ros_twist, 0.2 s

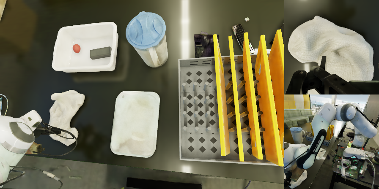R 474 488 61, 0 0 -100, -5 100 0, 88. Camera 453 -195 906, 25 24 -94, 6 -97 -24

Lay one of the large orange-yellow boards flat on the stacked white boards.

twist: {linear: {x: 0.001, y: -0.013, z: 0.150}, angular: {x: 0.00, y: 0.01, z: 0.00}}
gripper: {position: 0.087}
